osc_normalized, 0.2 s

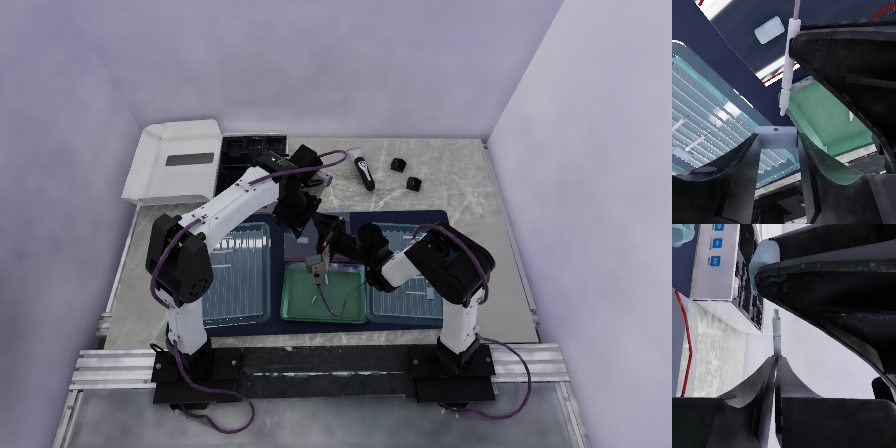R 337 28 145, 48 87 -7, 6 4 100, 4. L 298 80 152, 19 -12 -97, -56 -83 -1, 30. Camera -177 2 965, 52 -3 -86, -2 -100 3

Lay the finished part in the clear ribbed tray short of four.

[-0.012, 0.009, -0.001, 0.001, 0.005, 0.006, 1.00, -0.001, -0.001, -0.003, 0.000, 0.000, 0.000, 1.00]
